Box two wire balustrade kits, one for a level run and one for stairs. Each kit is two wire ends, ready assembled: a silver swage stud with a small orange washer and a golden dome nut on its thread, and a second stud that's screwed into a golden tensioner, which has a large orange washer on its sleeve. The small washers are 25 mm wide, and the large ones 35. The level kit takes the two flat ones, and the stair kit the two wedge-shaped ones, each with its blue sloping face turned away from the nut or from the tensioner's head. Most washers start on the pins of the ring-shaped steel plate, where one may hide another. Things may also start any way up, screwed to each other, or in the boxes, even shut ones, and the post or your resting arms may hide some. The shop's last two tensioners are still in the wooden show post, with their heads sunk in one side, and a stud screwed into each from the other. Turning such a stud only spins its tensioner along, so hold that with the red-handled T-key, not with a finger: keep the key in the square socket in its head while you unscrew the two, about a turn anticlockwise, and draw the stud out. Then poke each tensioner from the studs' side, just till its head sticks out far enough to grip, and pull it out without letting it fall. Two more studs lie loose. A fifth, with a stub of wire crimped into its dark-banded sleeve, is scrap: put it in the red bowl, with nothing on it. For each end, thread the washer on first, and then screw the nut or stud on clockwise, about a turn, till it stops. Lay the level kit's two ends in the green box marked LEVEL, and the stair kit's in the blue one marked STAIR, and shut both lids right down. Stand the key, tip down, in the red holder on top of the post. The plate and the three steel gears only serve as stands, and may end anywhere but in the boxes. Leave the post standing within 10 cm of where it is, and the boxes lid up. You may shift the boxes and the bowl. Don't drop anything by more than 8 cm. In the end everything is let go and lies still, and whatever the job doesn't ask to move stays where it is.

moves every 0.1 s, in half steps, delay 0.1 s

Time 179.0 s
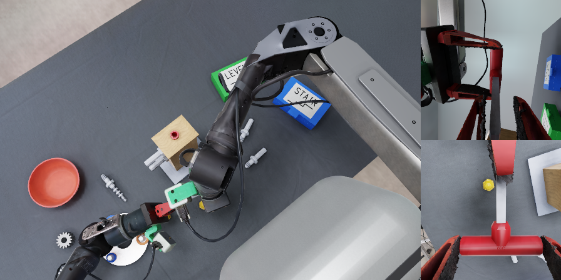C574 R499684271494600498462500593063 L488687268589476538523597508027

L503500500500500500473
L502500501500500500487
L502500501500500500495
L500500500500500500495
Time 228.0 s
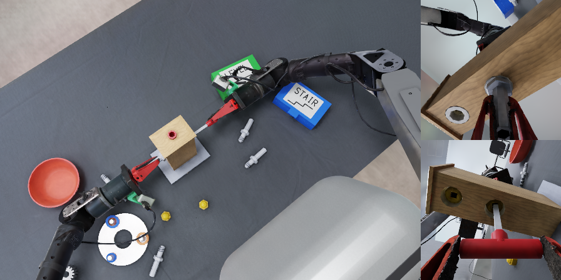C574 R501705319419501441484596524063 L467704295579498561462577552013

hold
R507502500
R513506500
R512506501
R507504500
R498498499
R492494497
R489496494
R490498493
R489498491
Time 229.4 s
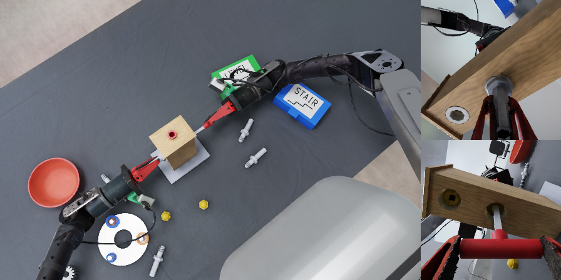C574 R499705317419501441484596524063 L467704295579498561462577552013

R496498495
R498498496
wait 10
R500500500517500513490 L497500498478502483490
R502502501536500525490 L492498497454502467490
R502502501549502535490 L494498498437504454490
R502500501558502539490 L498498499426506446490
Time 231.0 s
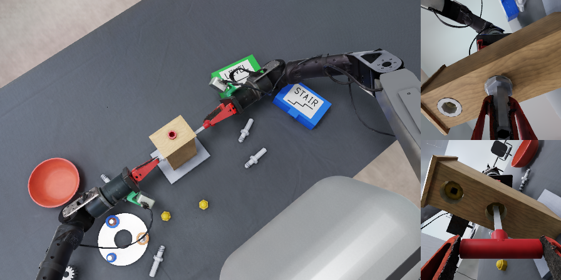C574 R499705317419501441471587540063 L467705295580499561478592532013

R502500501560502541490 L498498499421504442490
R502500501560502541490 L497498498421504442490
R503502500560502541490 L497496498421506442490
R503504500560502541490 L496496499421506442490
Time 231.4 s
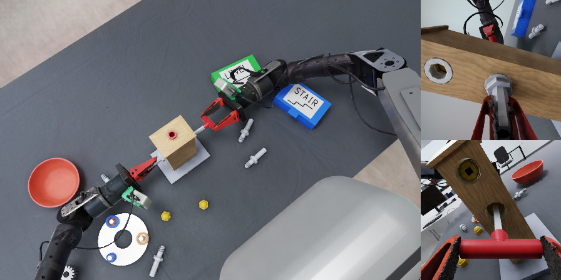C574 R499704317419501442450549571063 L466706295580499559521594473014

R503504500560502541490 L497494498422504440490
R503504500560504541490 L497492498422504440490
R503504500558504539490 L497492498421504439490
R502504501556502538490 L497492498421504439490
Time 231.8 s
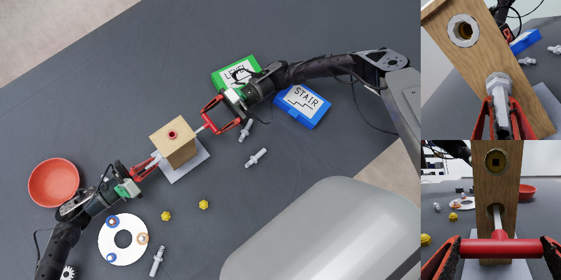C574 R499704317418502443443495582063 L466706295582499558552545427014

R502504501558502539490 L498492499421504439490
R502504501560502541490 L496492499422504438490
R503504500558504539490 L496490499421502439490
R503504500558504539490 L494490501421502439490
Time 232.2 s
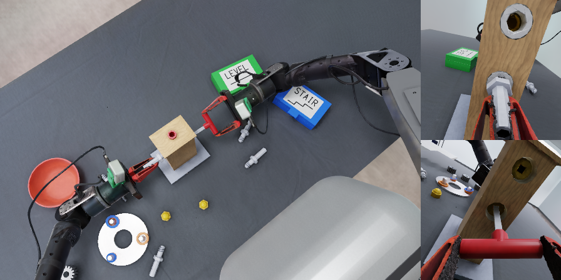C574 R499704317418501443453444568063 L466707294582497557554471421013

R503504500557502541490 L496488499422502438490
R502504501557502541490 L494488501420502436490
R500506500557502541490 L492488501419502438490
R498504499558502539490 L492488501421502439490
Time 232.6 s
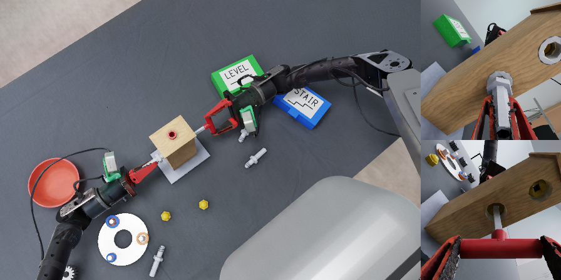C574 R499704317417500444477409535063 L466707293582495558524413458013

R500504500550502533490 L490490503433502449490
R500504500541502529490 L492490504446500459490
R500504500521502516490 L492492504471500478490
R500504500 L492492504492498494490
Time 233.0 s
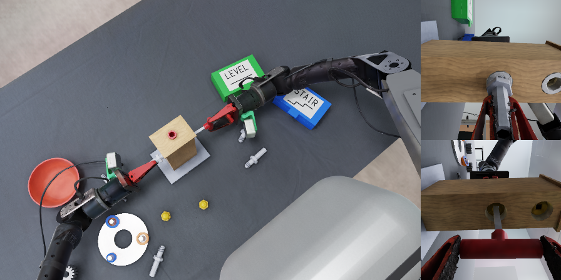C574 R499704317417499444500400502063 L466706293581494558492400501013

L492492504
L492492504
L492492504
L491492505
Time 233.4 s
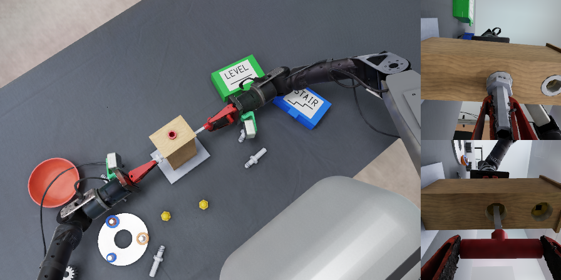C574 R499705317417498444501400502063 L466706293581494558490401503013

L492494504
L492494504
L492494504
L492494504
L492494504
L493496502
L496498502
L496498502
L496498502
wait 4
L497498500
L498498499
L495498496
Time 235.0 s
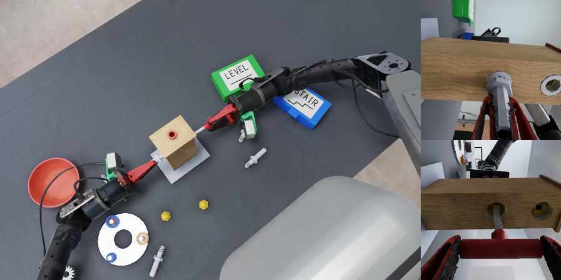C574 R499705317417498445501400502063 L466706292581494558490401503013

L492500494
L489500491
L488500493498500499490
L494500495
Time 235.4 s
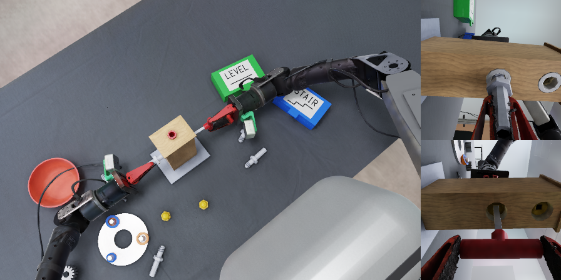C574 R499705317417498445501400502063 L464706291581494558490401504013

hold
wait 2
R513502510 L479486484504500505490
R525502519 L461474472506500512490
R538494526500500500490 L456440469513500525490
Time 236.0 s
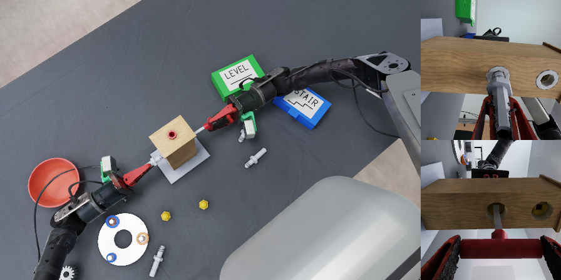C574 R499705317417498445501400502063 L461705290580496560492400504013

R550490536501504498490 L471412472518504536490
R548472537503514500490 L481380473524506544490
R543458536503524500490 L476366472527506551490
R535434527505528496490 L468384466523506545490
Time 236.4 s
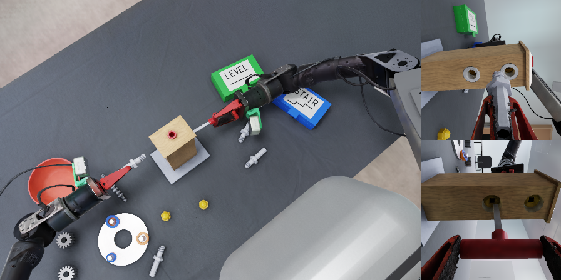C574 R503703320414499449501400501063 L452689286578511562520402493013

R529408528504532495490 L464408465519504537490
R521378519517532491490 L462442461514504534490
R515368514523530483490 L461460455514506531490
R511350511537520478490 L453478453514506531490
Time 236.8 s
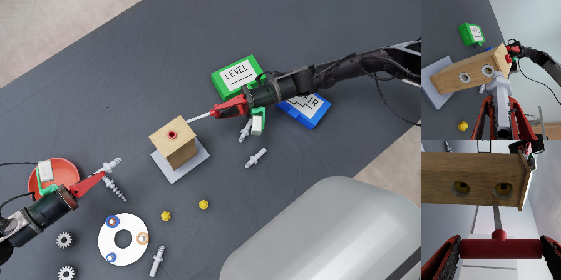C574 R503687320405509469493400495063 L441674280572525565546413482013

R507346513549514475490 L448492453513506533490
R500338513562502475490 L451514455511506531490
R493336502565492472490 L456528456512506530490
R483348499564488476490 L462552461511506531490
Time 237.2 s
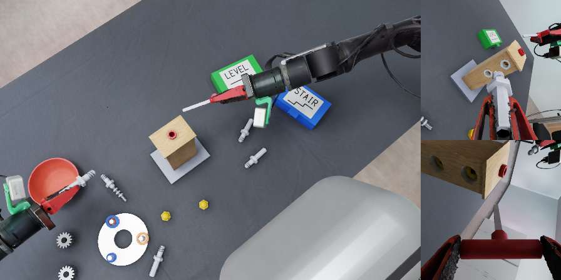C574 R504662320411543484466415459063 L427673271564535568567431473013

R475366493560484481490 L470566464511504531490
R465394483550480481490 L484598472513504535490
R459416478543480480490 L493618477516506542490
R448438470539478472490 L500640480515506547490
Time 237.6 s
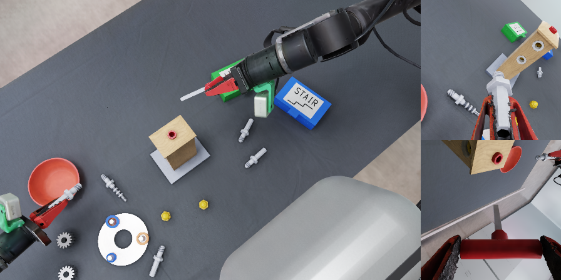C574 R501647318422562491460439431063 L419686267554543573582453467013

R441456462538476466490 L503648482518504549490
R431472449537474455490 L509638482516504542490
R424486442534472446490 L518624483512506534490
R423502439524476443490 L520588493507506520490
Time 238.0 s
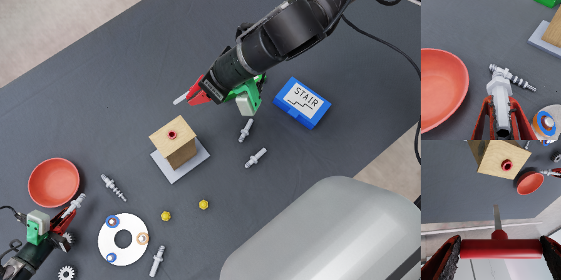C574 R492643313446584500457473414063 L413711263536549579593492464013

R429516435514482443490 L530560500504506508490
R443530446503488447490 L533546503503506502490
R453538453495494451490 L530544503500506497490
R467540467490500464490 L533540503499508494490
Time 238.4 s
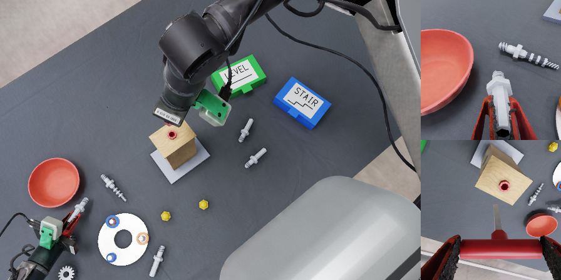C574 R482646305483598505462499408063 L412721262530550581593503464013

R477536480490502477490 L532532507499508494490
R490530493493502492490 L535520507500508493490
R493524502 L535512507502508494490
R497514508498504503490 L534506506501508496514
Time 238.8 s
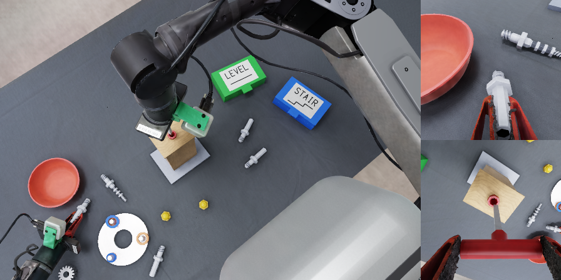C574 R478652301499600502462501407063 L411726262529550581594503465014

R498504509498506503490 L532506504499508494513
R500500510498504503490 L531504506501508496510
R499500512498504503490 L531504506501508496500
R497500510498504503490 L525504504501504496500
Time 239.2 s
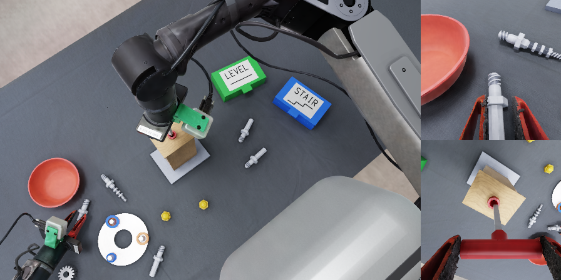C574 R478653301499600502462501408063 L413726262531550581593502464025

R497500510496504505490 L514504501
R500498507 L508502499
R501498508 L504502501
L504502501
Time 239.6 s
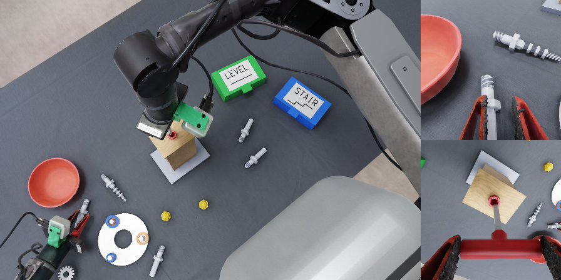C574 R478653302498600501461500408063 L414726262532550581593501463025

hold
hold
hold
hold
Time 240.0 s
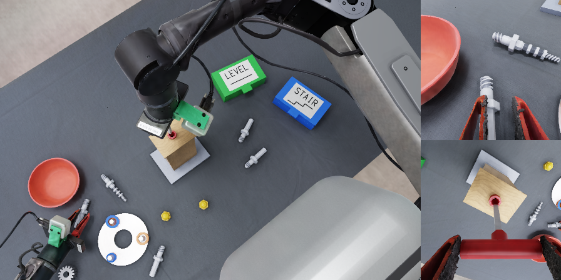C574 R478653302497600500460499408063 L414726262532549581593500463025

R500510497502500497490 L496478489
R499520494503500492490 L492454481
R499518494502498494490 L490444487501484496500
R498510493 L479444491503466490500
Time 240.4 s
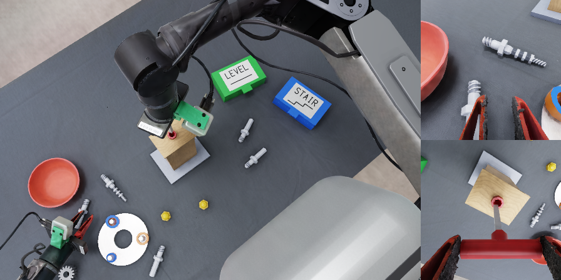C574 R478655302500600501460501408063 L417722261533549581593497464025

R500506500 L500460507497448478500
R502506504 L511474521490436467500
R502506501 L532484534478436466500
R502504501 L540490546467438464500
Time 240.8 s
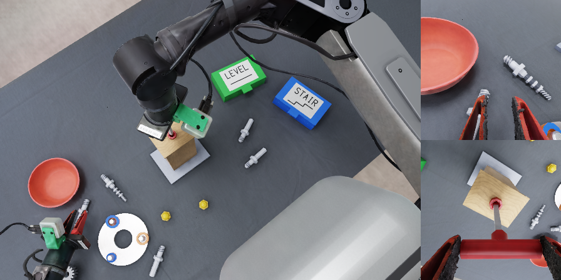C574 R478656302500600501461501408063 L416716263510548587598481500025

L545500550448442463500
L558488559444460472500
L542482560443474486500
L532482557440480492500
